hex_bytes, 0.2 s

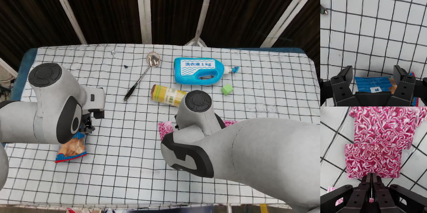R 101 819 193, 0 100 -2, 49 -2 -87, 1. L -241 717 218, 0 100 0, 9 0 -100, 62. Camera 841, 1 94 35, 100 -1 0

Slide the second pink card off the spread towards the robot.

7CF8FF7D9800800800FFF80080080080080080045F
